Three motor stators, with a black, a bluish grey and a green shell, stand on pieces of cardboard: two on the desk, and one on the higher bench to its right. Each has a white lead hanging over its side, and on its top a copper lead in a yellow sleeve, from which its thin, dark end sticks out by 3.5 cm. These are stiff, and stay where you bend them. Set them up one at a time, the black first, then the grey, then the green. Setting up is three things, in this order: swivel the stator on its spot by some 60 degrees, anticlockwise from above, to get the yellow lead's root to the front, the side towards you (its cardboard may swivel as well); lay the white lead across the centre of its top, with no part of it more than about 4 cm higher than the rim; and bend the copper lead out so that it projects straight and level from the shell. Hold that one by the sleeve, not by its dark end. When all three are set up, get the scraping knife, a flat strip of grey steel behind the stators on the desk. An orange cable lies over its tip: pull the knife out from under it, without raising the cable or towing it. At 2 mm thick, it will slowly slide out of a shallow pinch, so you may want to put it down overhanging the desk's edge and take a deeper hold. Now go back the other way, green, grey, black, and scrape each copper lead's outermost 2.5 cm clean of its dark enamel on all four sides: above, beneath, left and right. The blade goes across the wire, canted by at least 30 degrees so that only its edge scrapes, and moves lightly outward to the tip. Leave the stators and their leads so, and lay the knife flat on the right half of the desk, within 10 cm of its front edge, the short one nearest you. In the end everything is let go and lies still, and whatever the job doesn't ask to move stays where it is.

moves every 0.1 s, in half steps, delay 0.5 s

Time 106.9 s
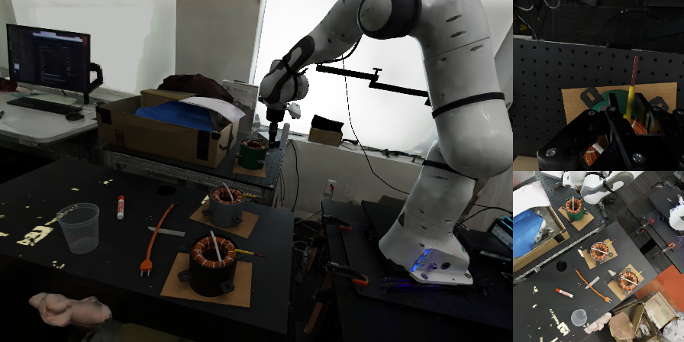C526 R533596515509599511489512401027e578470419

R511414489500504492500
R513430490500504492500
R511456492500504492500
R510472490500504492500
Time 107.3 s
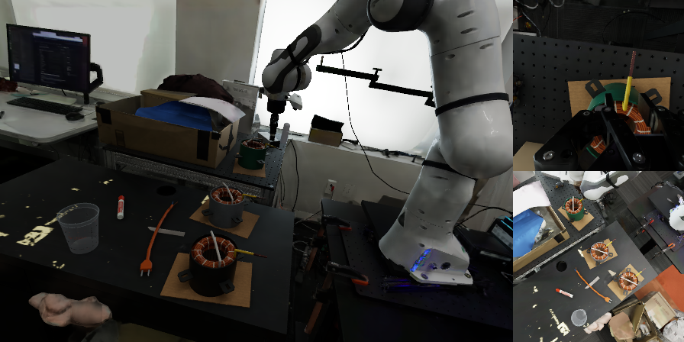C526 R532585514509599512491513401035e581466416

R510482493500504492500
R510486493501504493500
R510486496501502493500
R510484496501502493500
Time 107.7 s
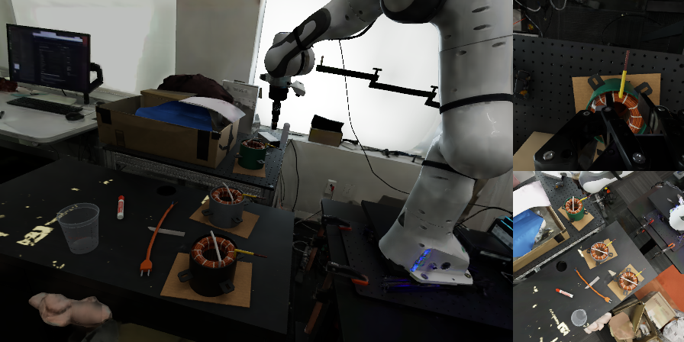C526 R532573514510599511491512401035e585462414

R507486496
R504488496
R503492497
hold
